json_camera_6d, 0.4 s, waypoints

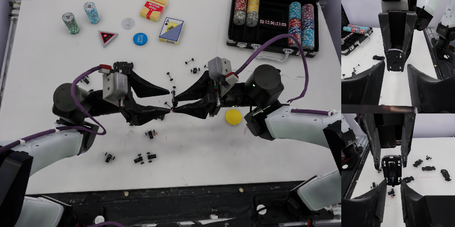R 19 -25 679, -100 3 -8, -6 -92 39, 28. L -17 -31 651, 99 -14 -8, 10 92 -37, 40. Camera 803, 0 -37 -93
{"right": {"position": [0.019, -0.025, 0.679], "rotation": [0.056, -0.393, -0.918, -0.062, -0.919, 0.390], "gripper": 0.028}, "left": {"position": [-0.017, -0.031, 0.651], "rotation": [-0.122, -0.362, -0.924, 0.100, 0.922, -0.375], "gripper": 0.040}}

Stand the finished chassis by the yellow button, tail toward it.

{"right": {"position": [0.059, -0.022, 0.703], "rotation": [-0.245, -0.399, -0.884, -0.010, -0.910, 0.414], "gripper": 0.000}, "left": {"position": [-0.079, 0.011, 0.672], "rotation": [0.113, -0.508, -0.854, 0.285, 0.840, -0.462], "gripper": 0.047}}
